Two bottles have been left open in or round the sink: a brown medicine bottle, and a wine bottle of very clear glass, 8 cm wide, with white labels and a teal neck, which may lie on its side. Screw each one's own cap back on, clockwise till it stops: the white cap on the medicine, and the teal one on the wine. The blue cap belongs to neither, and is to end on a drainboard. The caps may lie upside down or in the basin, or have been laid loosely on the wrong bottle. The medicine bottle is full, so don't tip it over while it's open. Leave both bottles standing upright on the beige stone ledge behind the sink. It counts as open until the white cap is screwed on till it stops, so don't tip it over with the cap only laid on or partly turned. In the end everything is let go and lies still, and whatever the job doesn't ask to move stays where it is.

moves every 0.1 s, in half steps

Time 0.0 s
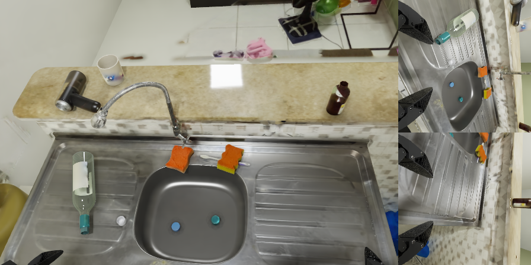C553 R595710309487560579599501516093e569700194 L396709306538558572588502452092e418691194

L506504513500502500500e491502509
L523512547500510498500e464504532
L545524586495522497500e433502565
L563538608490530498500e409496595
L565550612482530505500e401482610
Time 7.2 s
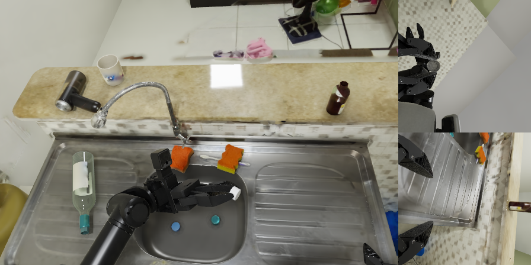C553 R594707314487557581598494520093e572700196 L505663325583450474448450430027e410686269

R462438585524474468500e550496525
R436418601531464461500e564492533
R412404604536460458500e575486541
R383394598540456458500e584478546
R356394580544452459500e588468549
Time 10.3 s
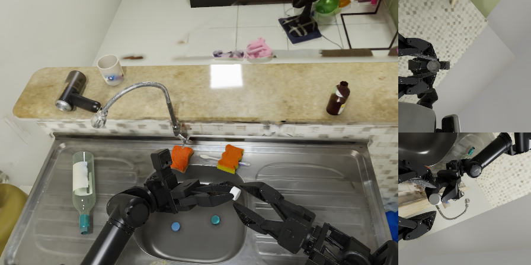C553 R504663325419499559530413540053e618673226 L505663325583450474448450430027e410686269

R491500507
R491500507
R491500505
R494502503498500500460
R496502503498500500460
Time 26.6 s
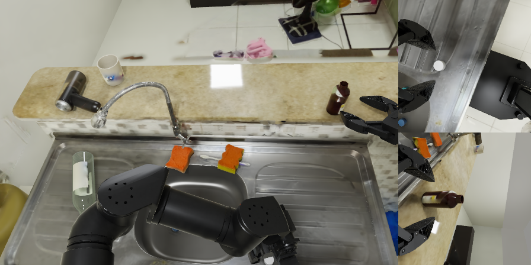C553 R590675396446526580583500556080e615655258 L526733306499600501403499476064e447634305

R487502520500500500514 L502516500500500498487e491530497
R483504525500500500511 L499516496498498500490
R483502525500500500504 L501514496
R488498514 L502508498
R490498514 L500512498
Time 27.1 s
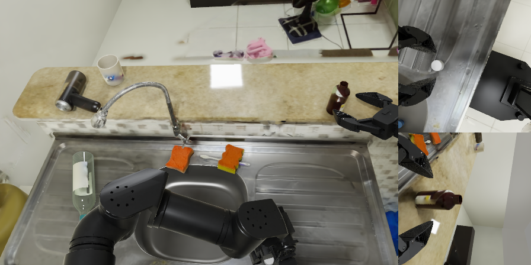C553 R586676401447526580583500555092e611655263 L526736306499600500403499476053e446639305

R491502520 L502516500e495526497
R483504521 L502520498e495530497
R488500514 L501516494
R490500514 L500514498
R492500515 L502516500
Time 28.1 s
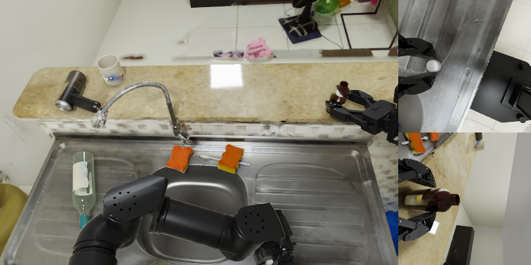C553 R582677407446525580583500556051e606655269 L526741306499600500403499476026e445645304

R502498500500500500460 L502500498500500500475
R502498500500500500460 L502500498500500500475
R502498500500500500460
R502498500500500500460
R502486500 L500488500
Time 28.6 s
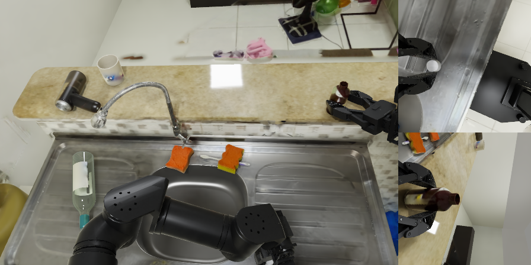C553 R583677406446526580583500555048e606655269 L526741306499600500403499476026e446644304

R500474500 L500476500
R498464502 L500470502
R499460504 L501468504
R500460502 L498468502
R500458502 L499470504e488500500
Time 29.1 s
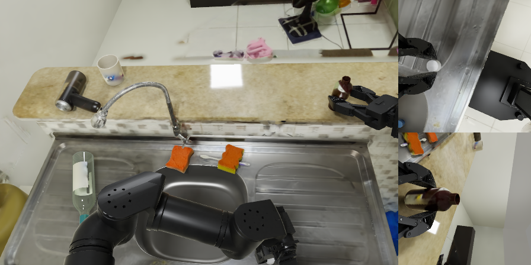C553 R583672406446527580583500556048e608652268 L526734306499600501403499476026e445642304

R498470502 L499482504e490506500
R499482504 L502494500
R500492502
R498492502
R498492502
R498492502
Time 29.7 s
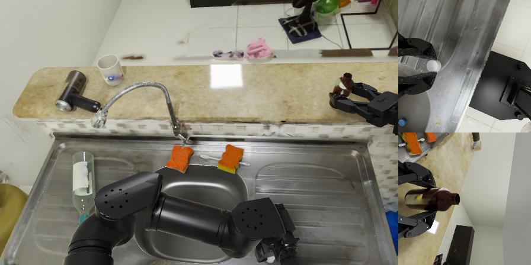C553 R583669406447526580583500555048e608652268 L526732306499600500403499476026e444642304

R498492502
R498496500
hold
hold
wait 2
L498502498e498500500
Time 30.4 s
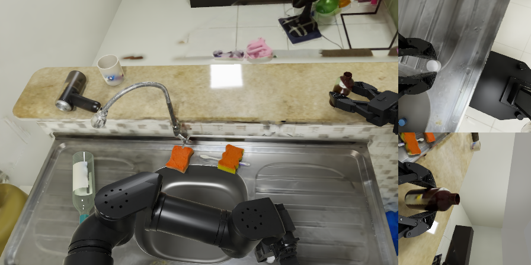C553 R583669407446526580583500556048e608652268 L526732306499600500403499476027e444642304

L496502499498498500490e496496501
L494502499496496501490e496488503
L490500501496494501490e496480503
L484498504496492501490e494474503
L480498503494488501490e492470503
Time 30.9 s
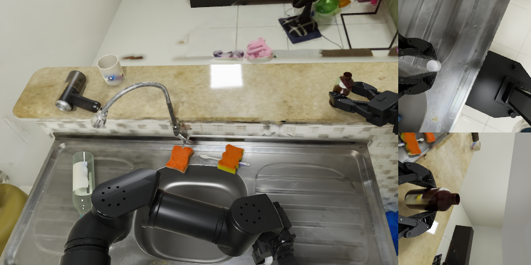C553 R583669407446526580583500556048e608652268 L524732305499600496404498472027e443639305

L476498504494486501490e494466503
L474498504494484503490e494460503
L469496507492480503490e494456503
L465494511494478503490e492452501
L460492516495474505490e492450499
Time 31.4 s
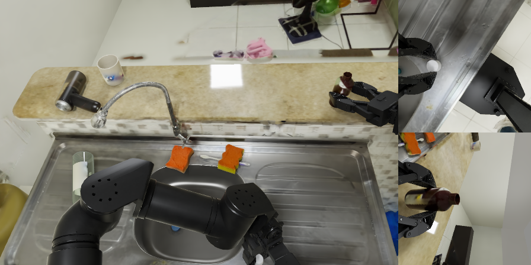C553 R583669407446526580583500556048e608652268 L516732304499599486411493454027e441628305

L458490516495472505490e491448497
L455488523499468504490e489444496
L452484527499464506490e489442492
L448482530499462506490e488440490
L447480534503460506490e486440486
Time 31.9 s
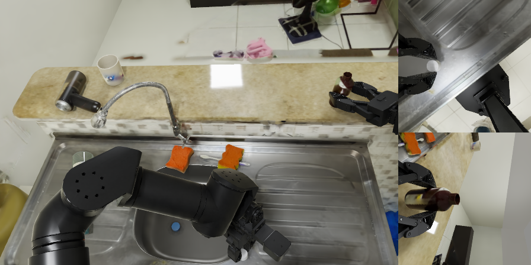C553 R583669407446526580583500556048e608652268 L505728308501598482431487429027e438614303

L441476537505458505490e483438484
L439474536505456505490e485438480
L435470540505454507490e485440478
L435468540507454507490e484442476
L435466538509452507490e484444474
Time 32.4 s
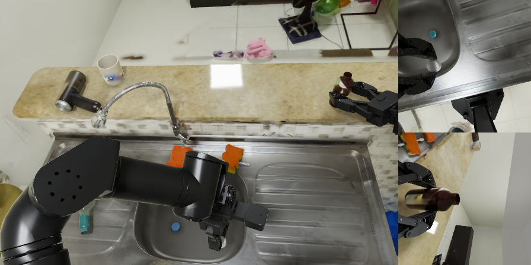C553 R583669407446526580583500556048e608652268 L491721316503599485467487407027e434599298

L432462534509452507490e483444470
L432460532509454507490e483446468
L433460528509454507490e483450468
L435460524509456507490e485454468
L438460519509458507490e485458468
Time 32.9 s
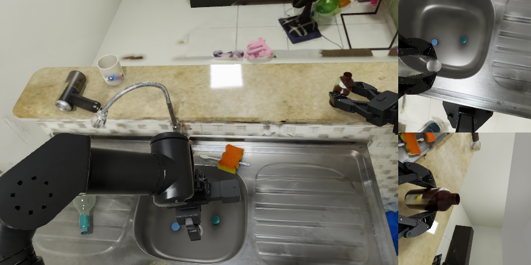C553 R583669407446526580583500556048e608652268 L475712321503600492509492401027e430587291

L442460515507458507490e485462468
L447462510507460505490e487464468
L453464509507464505490e487466468
L456466505505468505490e488472472
L462470504505472503490e488476473
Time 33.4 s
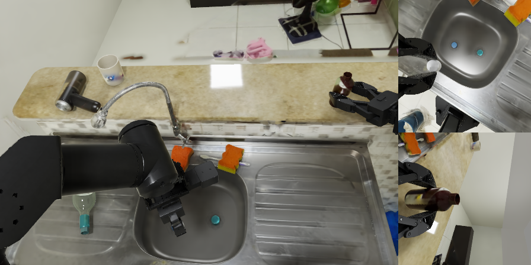C553 R583669407446526580583500556048e608652268 L464703322501600497542497409027e427579283

L468472501504476501490e488478473
L471476498504478501490e491482477
L478482499505482503490e493486483
L484486500502488502490e496490488
L490492501500494500490e499494494
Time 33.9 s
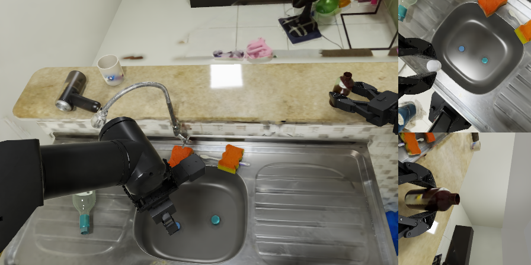C553 R583669407446526580583500556048e608652268 L459699321500600499555499416027e425575279

L494496501e500498498
hold
L498498502
L498498502
L498498502
L498498502
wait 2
R444502492500488500490e494506503
R324508462500464500490e485518506
R230516423500444502490e477528509
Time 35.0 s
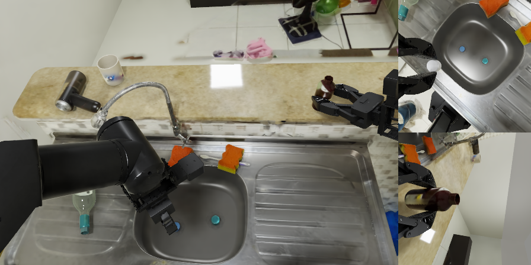C553 R561669402434525571573499568048e607653269 L458698321500600499556499417027e425575279

R266518420500452502490e479524507
R396514457500478500490e490512503
R480506491
R500504500
hold
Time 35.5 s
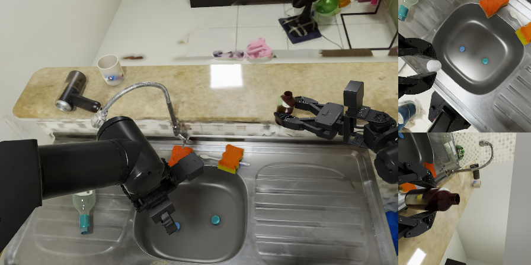C553 R540670394424524560562500578048e604657270 L458698321500600499556499417026e425575279

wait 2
R459540484497494496490e490514501
R357630437494476489490e466548503
R231724350492454485490e435588498
R304664378493466493490e453566495
R283652320494458499490e445572482
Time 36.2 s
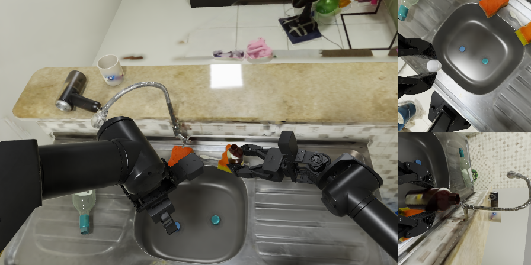C553 R502701373415532541543499590048e595668269 L458698321500600499556499417026e425575279

R231640247501448504490e427588471
R283612280491456505490e442568476
R348558312496468511490e455550472
R390524361503478510490e466538477
R418524383495482507490e475528483
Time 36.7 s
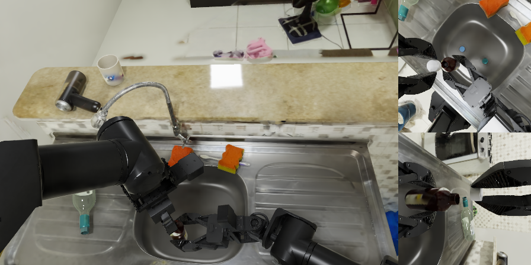C553 R454722323404526511511500599048e582684263 L458698321500600499556499417026e425575279

R487504478
R503500504
hold
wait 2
L500510500
L500518502500500502490
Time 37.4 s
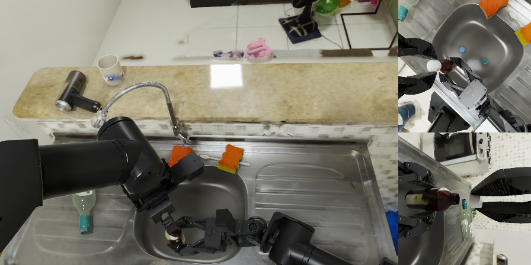C553 R453722322404525511511500599048e582684263 L458699322500600500556500417026e425575279

L502524498
L502516498
L502514498
L502516498
L502518498
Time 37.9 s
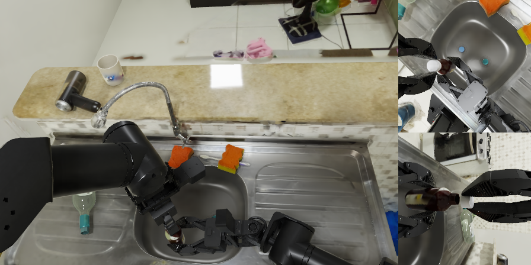C553 R453722322404525511511500599048e582684263 L459703322499600500556500417026e426577281

L499512496
L499512496
L502514498
L501514496
L499510496e491512509
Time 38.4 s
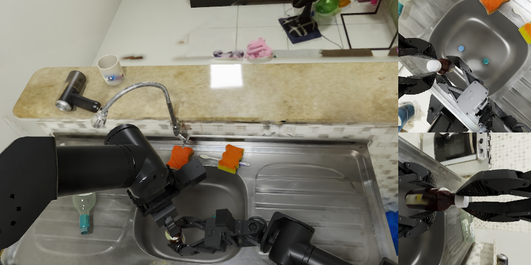C553 R453723322404525511511500599048e582684263 L459706321499600499556500417026e426578283

L500510498e491512509
L500510500
L498510500
L498510500
L498508500
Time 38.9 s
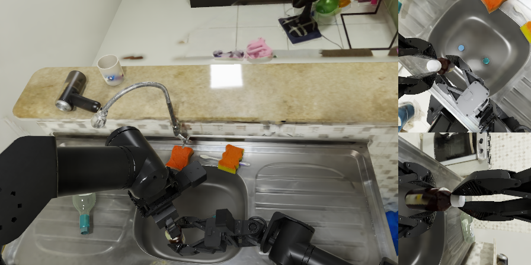C553 R453723322404525511511500599048e582684263 L459707321499600499556500417026e425580284

L498508500
L498508500
L498510500
L498512498
R498496500 L498510498
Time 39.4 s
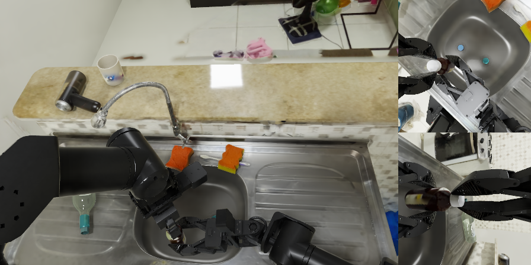C553 R454724323404526511512500599048e582684263 L459709321500600500556500417026e425581284

R498492500 L496508499500528502490
R498492498 L496506499500558502490
R496490499 L500506498498566500490
R496490499 L499506496498566500490
R496492499 L499504496500566500490
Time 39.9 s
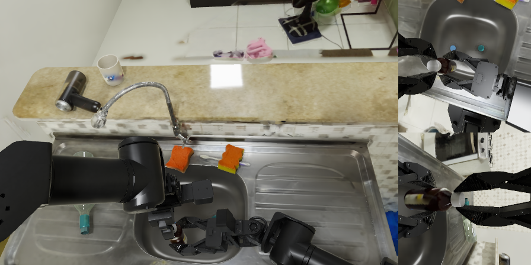C553 R454724323404527511512500599048e582684263 L459709322498600500506500400026e422581284

R496490499 L499504496500566498490
R496492499 L499504496498564498490
R496492499 L499504496498564500490
R496492499 L500504498500564500490
R496494499 L498506498500564500490
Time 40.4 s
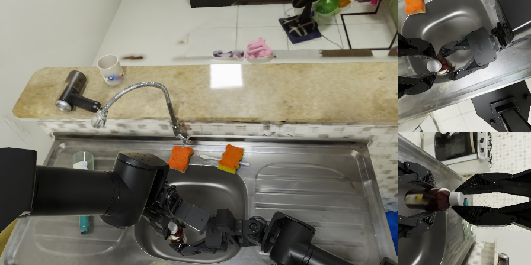C553 R454723323404526511512500599048e582684263 L459709322499600501446500416027e416581281

R495496497 L496506499498564500490
R498498498 L496504499498564500490e467518499
L496504501498564498490e466524501
L498504502498562498490
R502504502 L498504502500562500490
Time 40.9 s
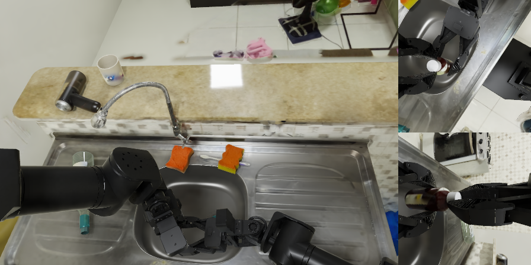C553 R453722322404525511511500599048e582684263 L459709321499600501407499464027e412584281

R502504502 L498504502500564500490
R502504502 L498506502500536500490
R502504502 L498506502500506500490e490512503
R502504502 L498504502e488510502
R502504502 L498504502
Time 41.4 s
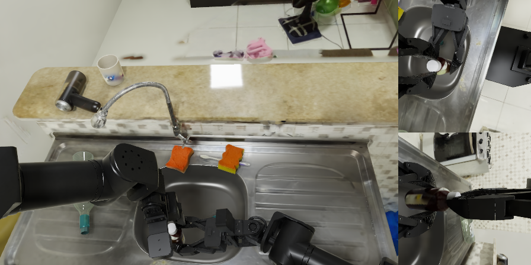C553 R453722322404525511511500599048e582684263 L459709321499600501401499485027e411586282

L498504502
L498504502
L498504502
L498504500
L498504500
L498504500
L498504500
L498504500
L498504500
L498504500500526500490
L498502500500552500490
L498502500498558500490
L500502502498558500490
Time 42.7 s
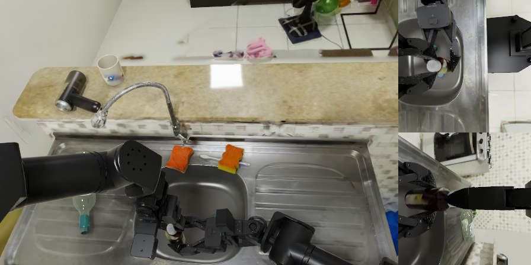C553 R454723322404525511511500599048e582684263 L459709321500600501402500521027e412588284

L500502502500558500490
L500502502500558502490
L502502500500558502490
L502502500500558500490
L502502500498558500490
